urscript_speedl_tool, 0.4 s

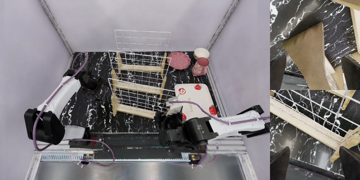R 126 638 230, -31 48 82, 95 6 32, 73. L -203 714 401, 18 95 26, 55 -32 77, 84. Camera 854, -1 86 51, 100 1 0

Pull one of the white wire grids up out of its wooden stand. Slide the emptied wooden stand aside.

speedl(in_tool([-0.048, -0.075, 0.081, -0.22, 0.27, -0.19]), a=5) # right
rq_move(40) # right
speedl(in_tool([-0.032, 0.001, -0.021, 0.07, -0.12, -0.35]), a=5) # left
rq_move(14) # left
